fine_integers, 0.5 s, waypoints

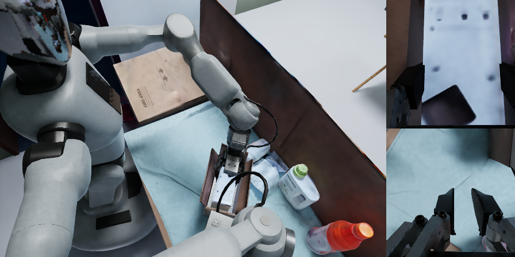R 374 -442 257, 2 3 -100, 57 82 4, 21. L 432 -232 133, -26 -47 -84, -88 48 0, 68. Camera 247 -478 1005, 12 50 -86, 97 -23 0
37393,-44232,25679,9392,29893,562,2124,43213,-23187,13325,13358,-22640,3876,6817

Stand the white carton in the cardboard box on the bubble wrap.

37386,-44237,25670,9397,29892,559,2192,43261,-23082,13183,13320,-22706,3872,8688
